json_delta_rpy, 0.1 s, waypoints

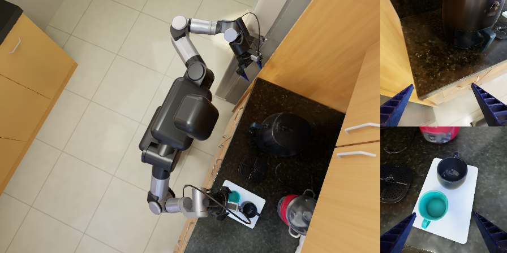R 401 -291 133, 65 16 -74, 23 -97 -1, 103. L 247 421 200, 77 -29 -57, -38 -93 -3, 103. Camera 129 -209 1353, -8 17 -98, 91 41 0

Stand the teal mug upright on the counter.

{"right": {"position": {"x": -17.9, "y": 20.7, "z": -21.2}, "rotation": {"roll": -1.6, "pitch": 3.6, "yaw": 1.4}}}
